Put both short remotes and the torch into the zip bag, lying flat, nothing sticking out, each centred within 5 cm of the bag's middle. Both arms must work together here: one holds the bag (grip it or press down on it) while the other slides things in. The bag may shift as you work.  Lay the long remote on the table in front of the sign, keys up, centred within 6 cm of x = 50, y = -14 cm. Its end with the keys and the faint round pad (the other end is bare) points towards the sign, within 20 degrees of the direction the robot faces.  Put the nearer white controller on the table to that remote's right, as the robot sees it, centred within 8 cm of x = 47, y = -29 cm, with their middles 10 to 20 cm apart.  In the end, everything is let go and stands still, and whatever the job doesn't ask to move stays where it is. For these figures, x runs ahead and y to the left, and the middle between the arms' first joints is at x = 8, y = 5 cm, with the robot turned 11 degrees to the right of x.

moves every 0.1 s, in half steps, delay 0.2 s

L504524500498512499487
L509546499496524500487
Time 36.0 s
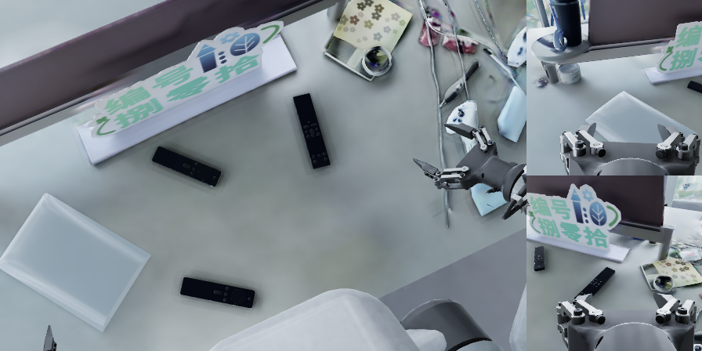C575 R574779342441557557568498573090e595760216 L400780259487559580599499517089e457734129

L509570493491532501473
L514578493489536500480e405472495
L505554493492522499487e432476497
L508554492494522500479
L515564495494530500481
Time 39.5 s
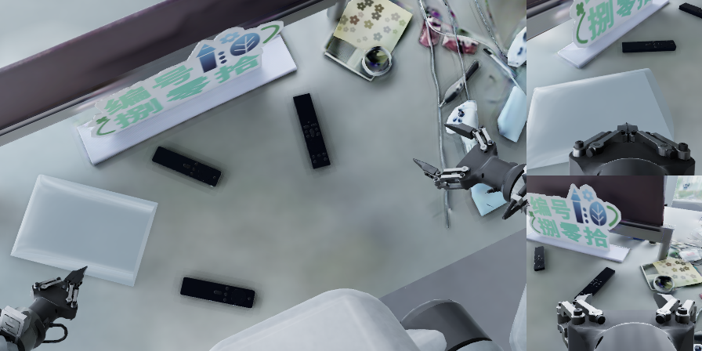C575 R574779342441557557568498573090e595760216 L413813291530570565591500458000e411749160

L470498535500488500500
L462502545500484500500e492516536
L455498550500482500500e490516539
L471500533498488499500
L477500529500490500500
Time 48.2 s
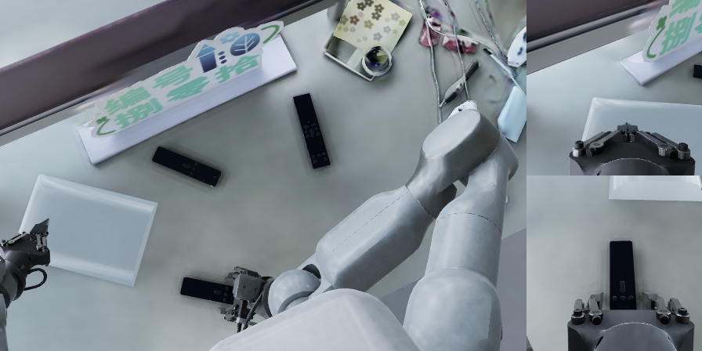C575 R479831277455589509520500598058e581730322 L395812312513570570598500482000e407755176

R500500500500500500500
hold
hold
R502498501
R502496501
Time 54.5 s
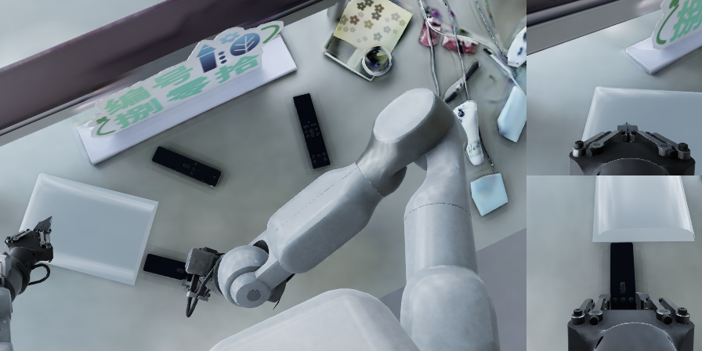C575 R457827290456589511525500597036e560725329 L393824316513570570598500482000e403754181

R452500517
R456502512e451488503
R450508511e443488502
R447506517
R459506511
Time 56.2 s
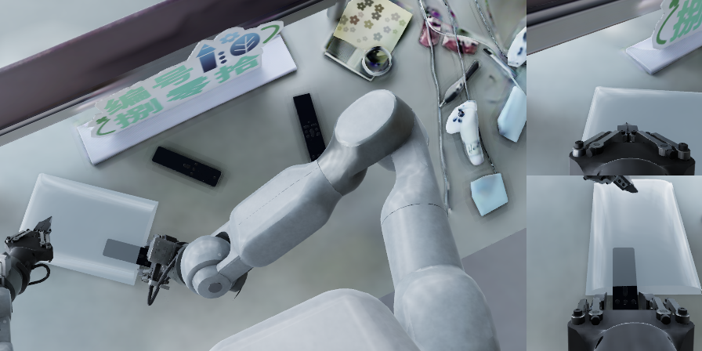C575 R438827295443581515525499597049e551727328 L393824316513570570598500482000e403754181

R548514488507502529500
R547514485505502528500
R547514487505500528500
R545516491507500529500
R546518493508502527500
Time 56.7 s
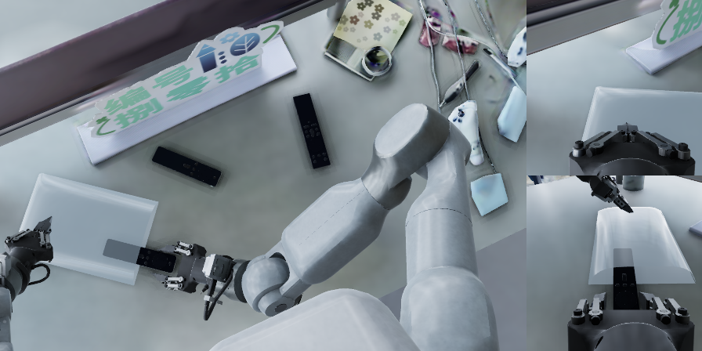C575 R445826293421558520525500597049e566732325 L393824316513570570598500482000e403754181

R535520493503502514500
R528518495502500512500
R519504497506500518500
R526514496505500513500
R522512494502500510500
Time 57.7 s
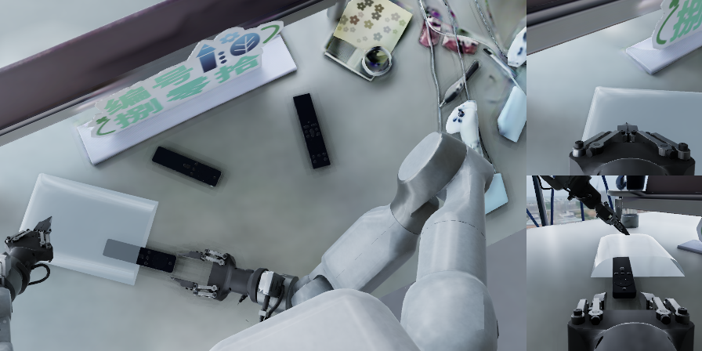C575 R453827290408532523524500597049e576741317 L393824316513570570598500482000e403754181

R514510502502502505467
R506506500500500500467
R502502501500500500477
R502500501500500500494
R501500503
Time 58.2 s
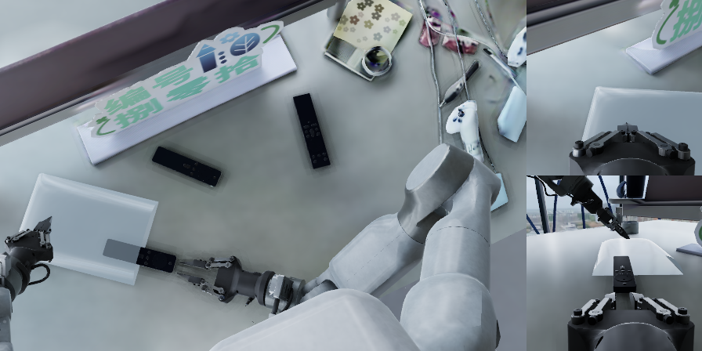C575 R456828290407527524525500597017e578744314 L393824316513570570598500482000e403754181

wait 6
R481500505
R461500510
R438496513
R427496515e469520491
R447494508e488518488
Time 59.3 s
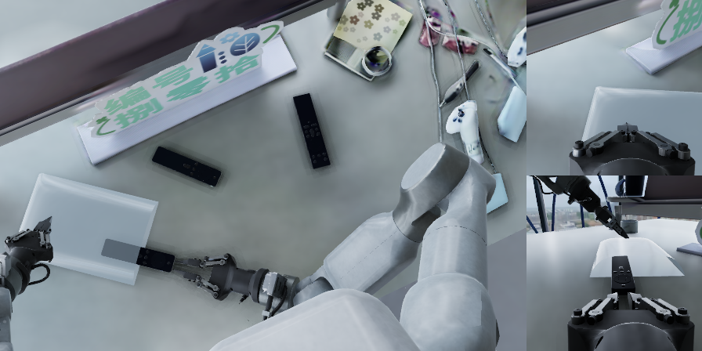C575 R450829293407528524526500597017e575745314 L393824316513570570598500482000e403754181

R450496510
R442504510
R449496509
R449494509
R441500512e470518489
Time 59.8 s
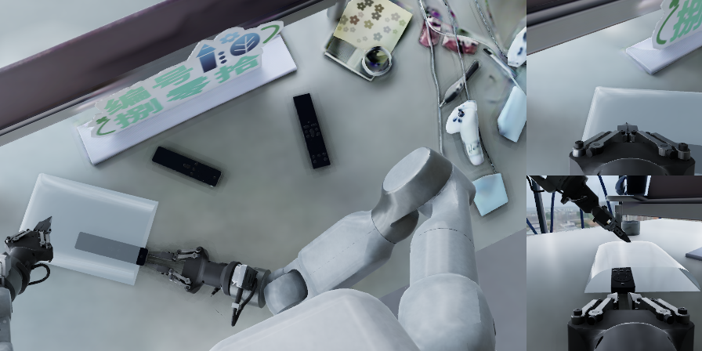C575 R436828296407527524525500597017e569748313 L393824316513570570598500482000e403754181

R438496513e470518489
R450496510
R501500492
R544498484
R572496478500500500510
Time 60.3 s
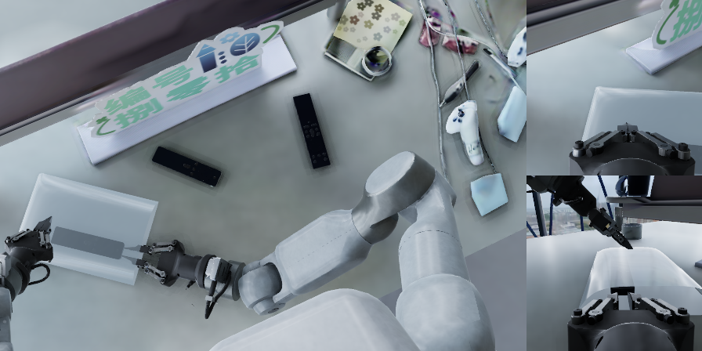C575 R426828299407527524525500597017e565750312 L393824316513570570598500482000e403754181

R576492480498500499510
R564488481498500499507
R550474489501500498520e558484496
R542458487500500500518e557480498
R538450492497500501528
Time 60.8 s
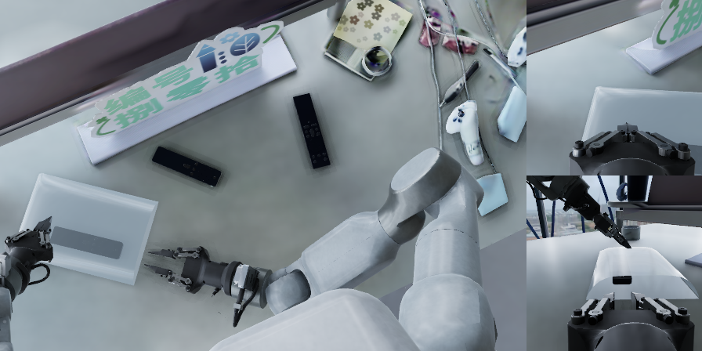C575 R442824294407527524525499597031e575747312 L393824316513570570598500482000e403754181

R535454493498500499519
R520470498500500500512
R507490499
hold
hold
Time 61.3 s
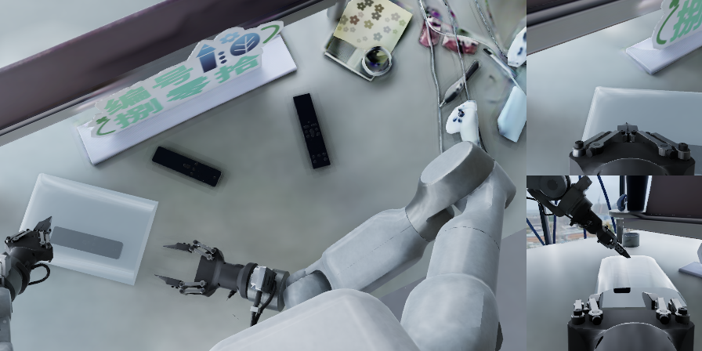C575 R448816293407527524525501597059e585741313 L393824316513570570598500482000e403754181

hold
R515506521502502494500e511488505
R548518581501506481500e542456513
R593524645499512467500e580414516
R628506691496520464500e605386509
R641482685490522468500e612378493
R626464649488522478500e598394478
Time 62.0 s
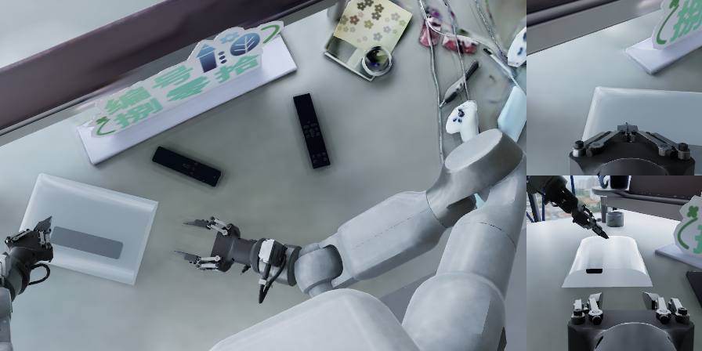C575 R463821314416546528530498595059e595730314 L393824316513570570598500482000e403754181

R583462596492516488500e566430478
R537478541498506495500e529468488
R508490512
hold
hold
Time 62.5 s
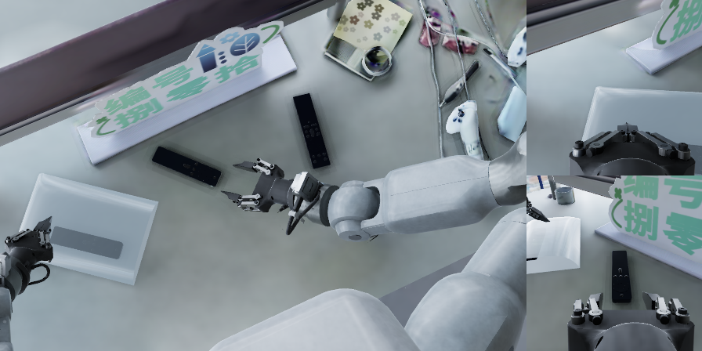C575 R481816335425557533540500592059e609714313 L393824316513570570598500482000e403754181

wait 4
R484512506
R466526514
R448536521
R441542523
R458526513
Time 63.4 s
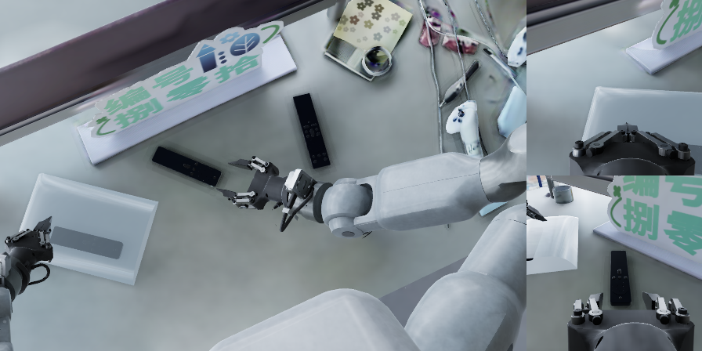C575 R476820337425558533540500592059e605717315 L393824316513570570598500482000e403754181

R466524508
R468530508
R475524507
R482518501
R488520502
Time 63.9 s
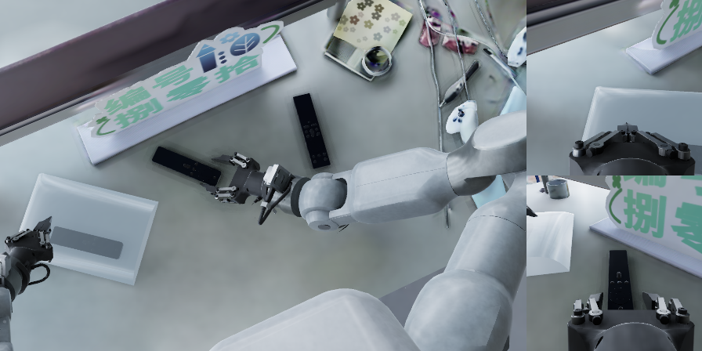C575 R468827341425558533540500592059e597723318 L393824316513570570598500482000e403754181

R491516501499500502460
R494508498499500502460
R496502498500500500460
R498500499500500500464
R498500499500500500464
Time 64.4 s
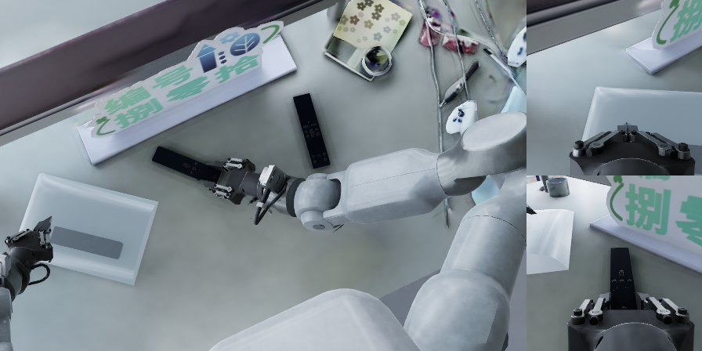C575 R467830341425557532540500592036e594725319 L393824316513570570598500482000e403754181

R498500499500500500464
R498472499
R498444499
R498452506
R501478509
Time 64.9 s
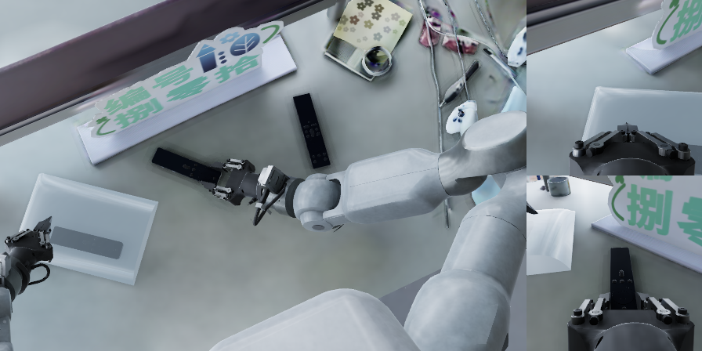C575 R466826340425558532539500592036e595724319 L393824316513570570598500482000e403754181

R503496503
hold
hold
hold
hold
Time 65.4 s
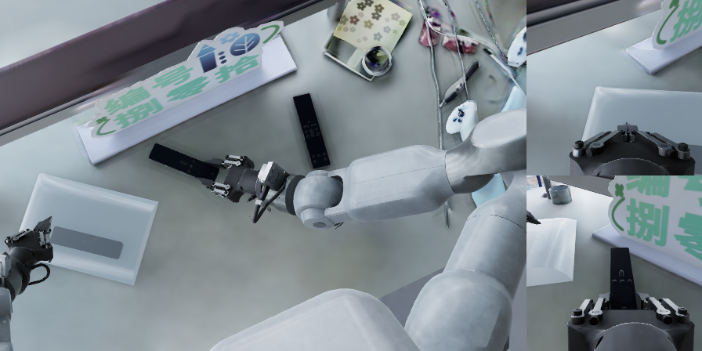C575 R466823341425557532540500592036e598721318 L393824316513570570598500482000e403754181

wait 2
R508488475500496500490
R515476448500494500490
R520472432500492500490
R521474431500492500490
R522478431500492500490
R514488456
R516504452498496499490
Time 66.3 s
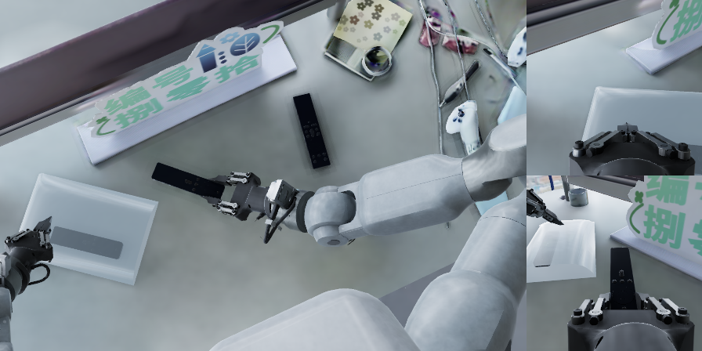C575 R470816326423557528534499594036e603719316 L393824316513570570598500482000e403754181

R518512441500494500490
R523518421498492499490
R516514452
R510520454498494499490
R509530447500494500490
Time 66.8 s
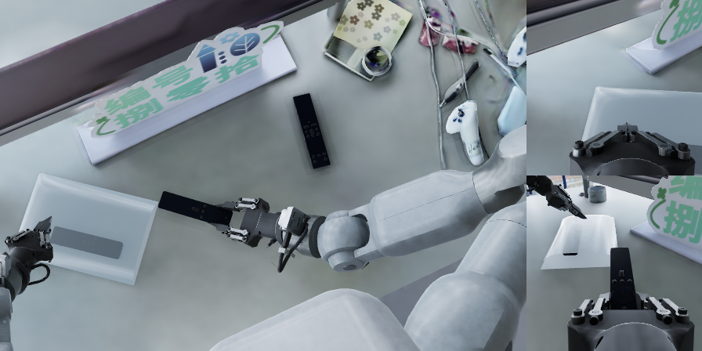C575 R474818314422558524530500596036e605719314 L393824316513570570598500482000e403754181

R513542434498492499490
R481540457497494501490
R450538485
R427520504
R419506507
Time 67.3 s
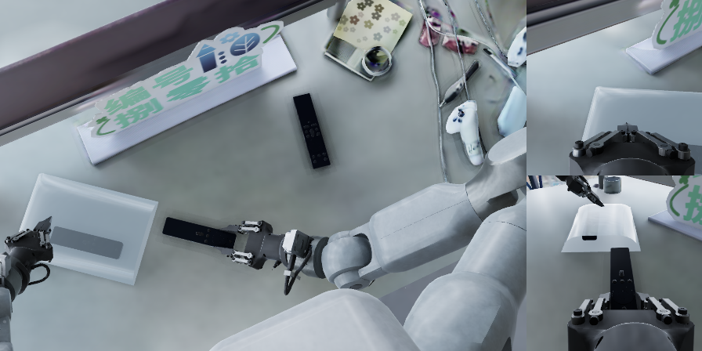C575 R472826305421558521526500597036e601724314 L393824316513570570598500482000e403754181

R440498509
R439498511
R433504515
R436498512
R434496511
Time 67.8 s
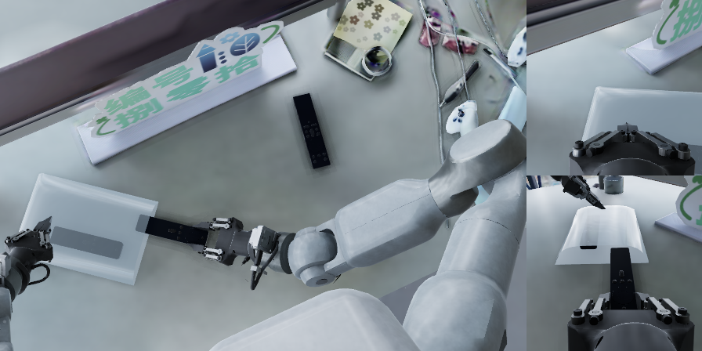C575 R457828308421558521526500597036e589731318 L393824316513570570598500482000e403754181

R429502514
R441498512
R454498507
R463506506
R472502504500498500514
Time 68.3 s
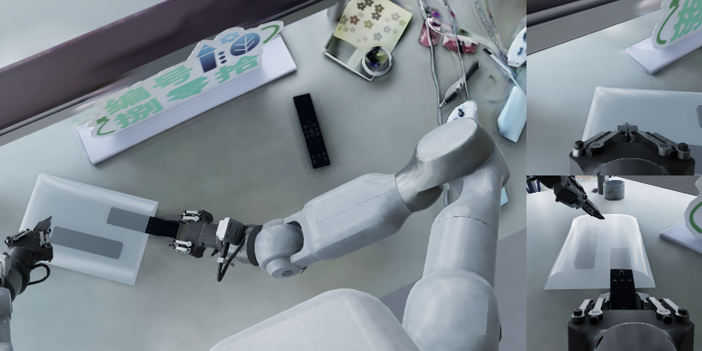C575 R444829311421557521526500597036e579735320 L393824316513570570598500482000e403754181

R487500501500498500513
R496500500500500500512
hold
hold
hold
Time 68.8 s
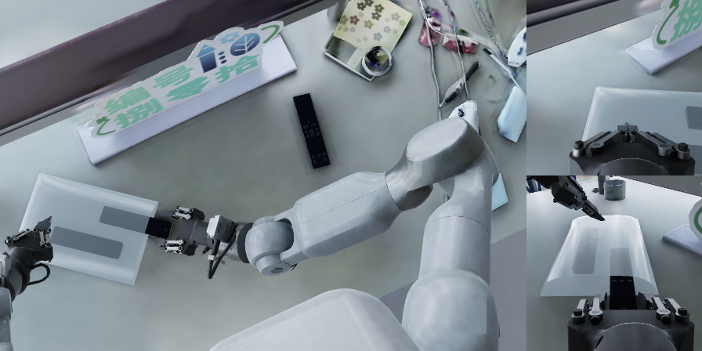C575 R441829312421557521525500597048e577736320 L393824316513570570598500482000e403754181

hold
R513500495504500512500
R530500491506500522500
R549516486504500521500
R545516491505500519500
R538514492505500515500
R531512493504500510500
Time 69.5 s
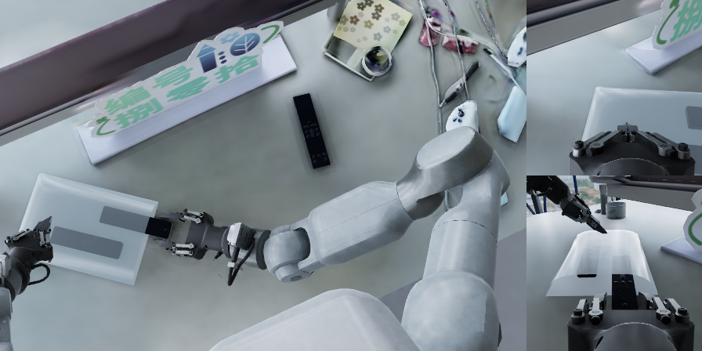C575 R445827311412541523525500597049e581738317 L393824316513570570598500482000e403754181

R521510496501500507500
R519508497502500505500
R517504496501500507500
R517506496501500507500
R514506497502500505500
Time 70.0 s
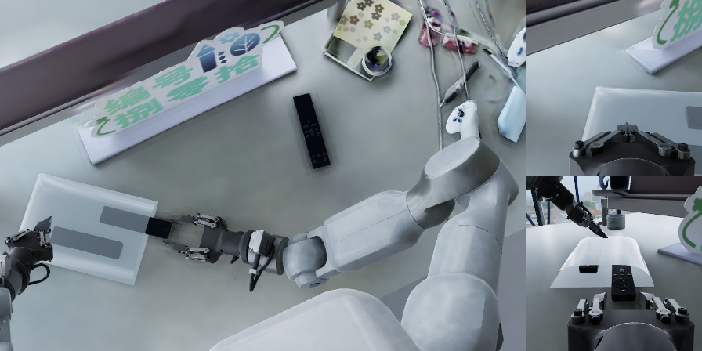C575 R450827310408533523525500597049e585741314 L393824316513570570598500482000e403754181

R515504495502500505500
R515504495501500507500
R513506499e517512481
R509506499500500500467e515510485
R506502502500502500467
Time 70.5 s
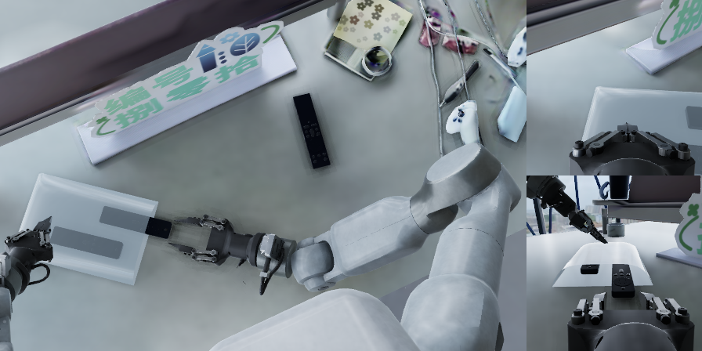C575 R452828309407527523524501597049e586742312 L393824316513570570598500482000e403754181

R503502499500500500477
R503502499500500500494
hold
hold
hold
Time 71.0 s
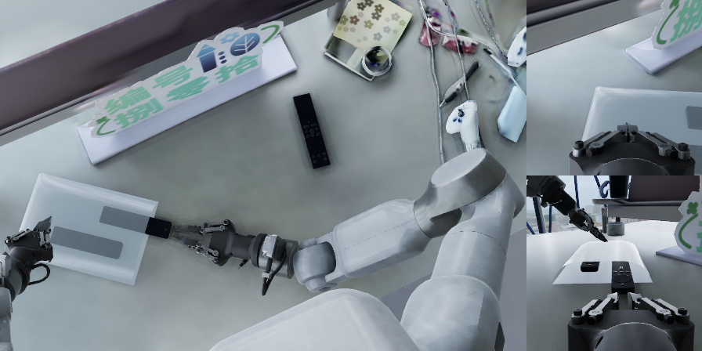C575 R453828309407527524525501597017e586744310 L393824316513570570598500482000e403754181

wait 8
R481500505
R461500510
R435496514
R422494515
R444492509
R445494507e469518496
R436502512e461522494
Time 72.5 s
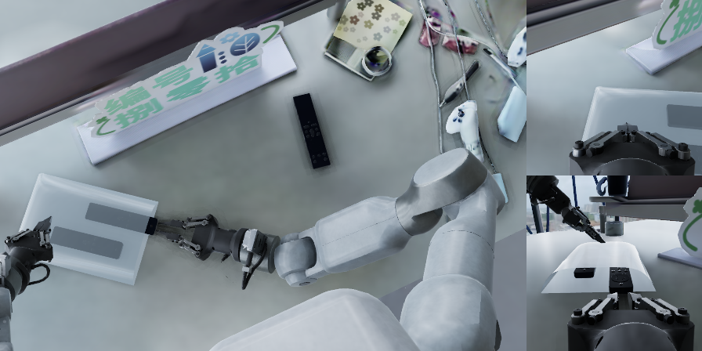C575 R441828312407527524525501597017e579747311 L393824316513570570598500482000e403754181

R436496512
R448496506
R498496495
R540496487
R571494480501500498510
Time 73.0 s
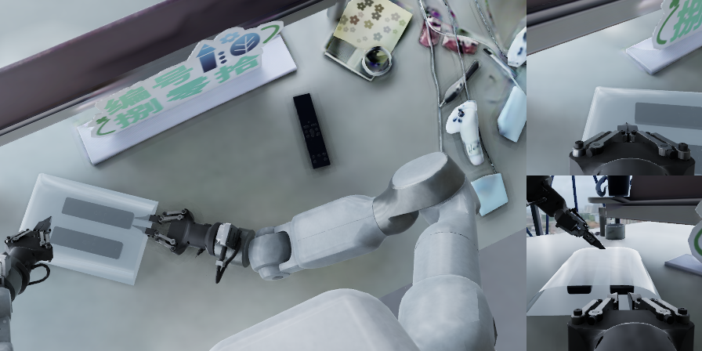C575 R431828315407527524525500597017e575749310 L393824316513570570598500482000e403754181

R576492480501500498510
R562486481498500499507
R551474487498500499520
R540456488500500500518
R536450491501500498528
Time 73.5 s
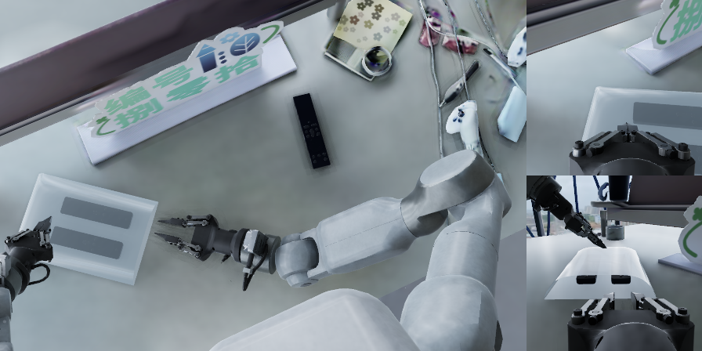C575 R446824310407527524525500597031e585744310 L393824316513570570598500482000e403754181

R532450492500500500519
R519470497500500500512e530482495
R509492499
hold
R500498496
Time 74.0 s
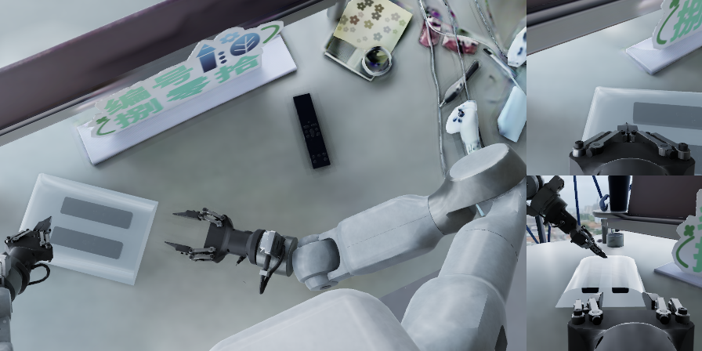C575 R452816310407527525526500597059e593739311 L393824316513570570598500482000e403754181

R497498497
R497498497
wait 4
R494496498502496501500e498496504
R482484490507486503500e492488514
R471470481519472506500e481478529
R464460472530458506500e472464540
R467460465538446503500e466450551
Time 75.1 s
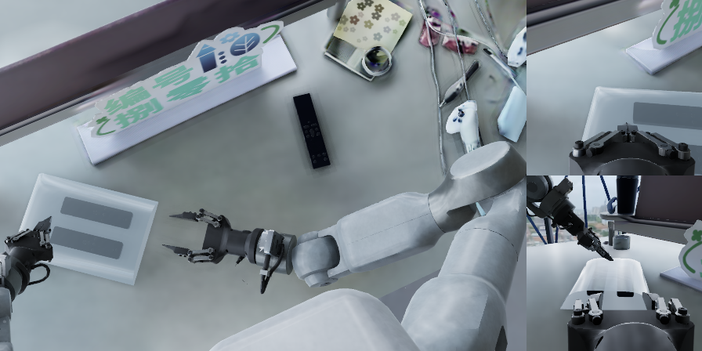C575 R449813306404524516515495599059e592735313 L393824316513570570598500482000e403754181

R480468461546438500500e461434557
R503486467552432494500e457418560
R534510482558426485500e456404559
R566530513563424479500e458390554
R600548557567426470500e462380545
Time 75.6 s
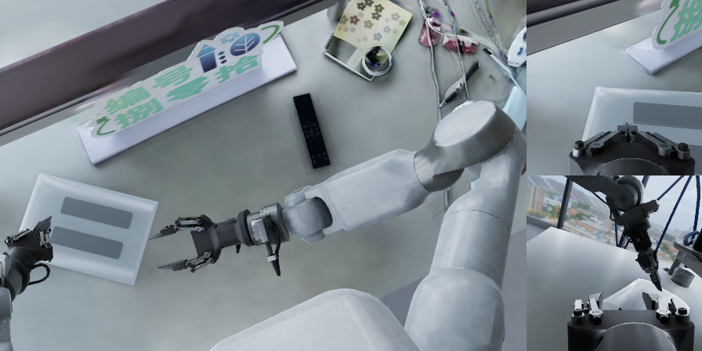C575 R449809293410531469458458581059e583719325 L393824316513570570598500482000e403754181

R630556604570432462500e467374536
R653546653571438456500e473370523
R671526691570446451500e480370511
R675496719567456450500e487376501
R671468724560466449500e490386492
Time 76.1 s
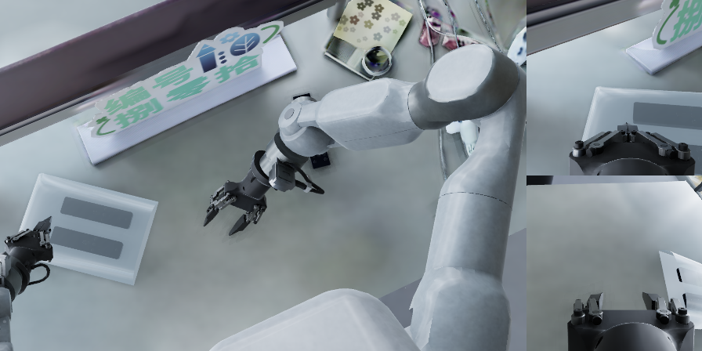C575 R485823319456580459411456509059e576691333 L393824316513570570598500482000e403754181

R656444711554474453500e495400487
R631432679544482462500e498418484
R599434635533488473500e500438485
R561456582520494483500e500462489
R525480534508498492500e500484496
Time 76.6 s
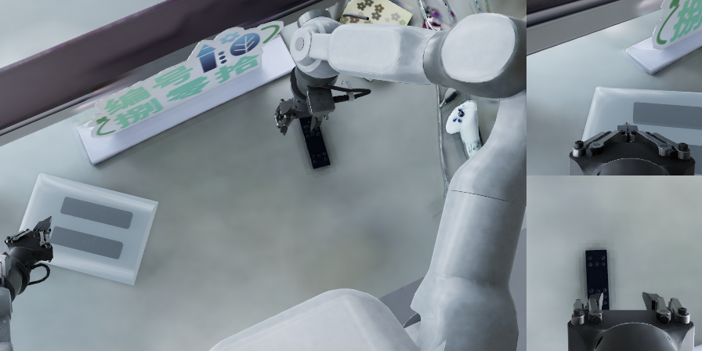C575 R523811366497600493403496477059e574670331 L393824316513570570598500482000e403754181

R505496509
R504500502
R502500501
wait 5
R500522494
R501542487
R503564477
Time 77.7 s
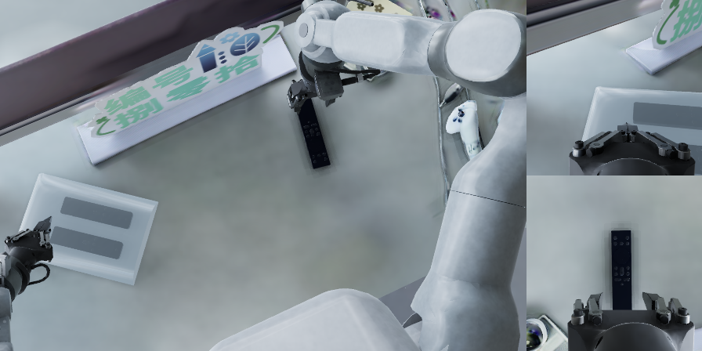C575 R526810370500600497403500476059e574668331 L393824316513570570598500482000e403754181

R502572475
R501546481
R502540486
R497542492e477518508
R501536487e478512506
